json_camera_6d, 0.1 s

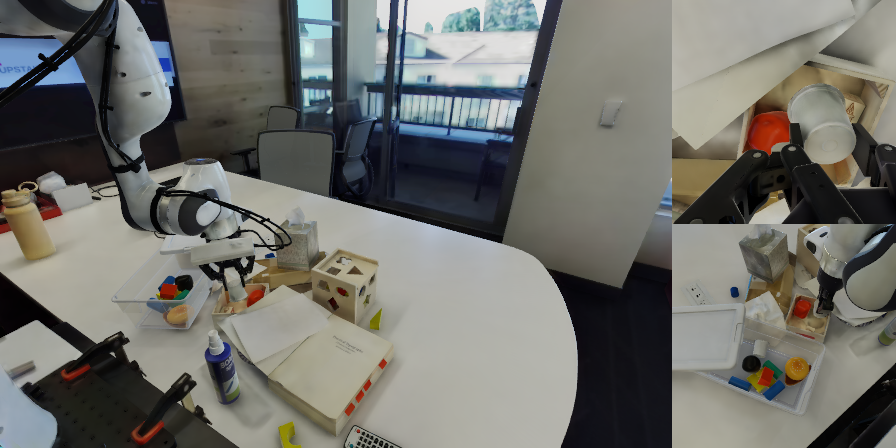R -268 159 893, 5 85 52, -97 17 -18, 40. Camera 666, -1 -89 -45
{"arm": {"position": [-0.268, 0.159, 0.893], "rotation": [0.237, 0.493, -0.837, -0.970, 0.168, -0.176], "gripper": 0.040}}

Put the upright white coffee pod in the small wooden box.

{"arm": {"position": [-0.265, 0.179, 0.906], "rotation": [0.237, 0.491, -0.838, -0.970, 0.168, -0.176], "gripper": 0.000}}
